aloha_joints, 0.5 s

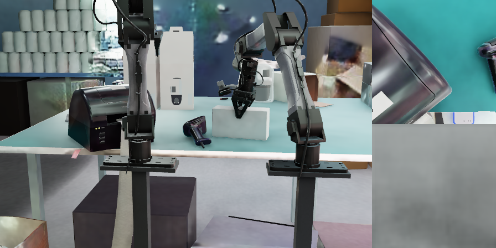R joints 21 122 103 -67 -7 -57, 392 -57 83, 2 15 -99, 98 -21 -1, 67. L joints 13 78 98 -84 7 11, 277 273 307, 45 -2 -89, -1 -100 2, 94. Camera -1106 -31 369, 97 11 -21, 12 -99 -1
[0.227, 1.355, 1.708, -1.461, 0.124, 0.194, 1.00, 0.363, 2.126, 1.793, -1.163, -0.128, -0.999, 0.71]

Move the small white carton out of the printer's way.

[0.227, 1.355, 1.708, -1.461, 0.124, 0.194, 1.00, 0.322, 2.088, 1.880, -1.291, -0.127, -0.992, 0.64]
